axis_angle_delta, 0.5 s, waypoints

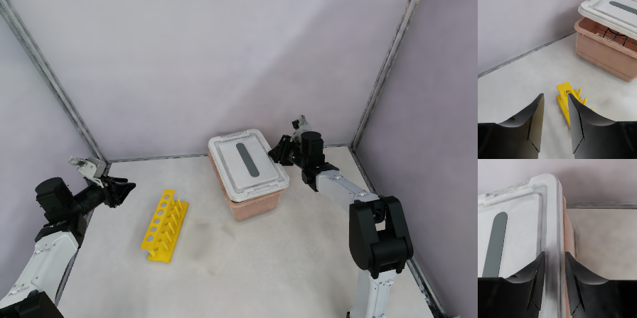R 562 -167 193, 86 42 -28, 28 -87 -41, 25. L 420 311 252, 82 -56 -15, -56 -83 0, 29. Camera -76 -19 853, 68 -2 -73, -6 -100 -3

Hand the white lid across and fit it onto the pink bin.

right position: -0.2 -0.2 0.3; rotation: -0.11 0.13 0.99 0.5; gripper: 0.0
left position: 0.0 0.0 -0.2; rotation: -0.32 0.89 0.32 0.8; gripper: 2.9
